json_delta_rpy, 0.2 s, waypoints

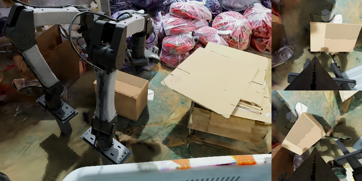R 317 -65 320, -5 4 -100, -58 -82 0, 0. L 268 134 321, 15 -1 -99, 23 -97 4, 0. Camera -252 -512 929, 55 44 -71, 62 -79 0

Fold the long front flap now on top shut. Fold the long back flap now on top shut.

{"right": {"position": {"x": -0.6, "y": -0.4, "z": 2.0}, "rotation": {"roll": 0.1, "pitch": -0.2, "yaw": -0.1}}, "left": {"position": {"x": 3.2, "y": 0.1, "z": 3.2}, "rotation": {"roll": 0.0, "pitch": -1.4, "yaw": 0.0}}}
